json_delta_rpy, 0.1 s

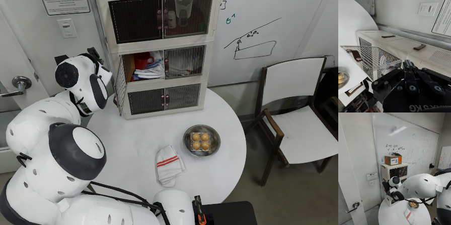R 688 216 593, 75 -12 -65, 66 17 74, 0. Camera -118 18 1389, 56 -5 -83, -9 -100 0

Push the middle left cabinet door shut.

{"arm": {"position": {"x": -2.6, "y": 4.5, "z": -14.3}, "rotation": {"roll": 0.1, "pitch": -0.2, "yaw": -0.1}}}
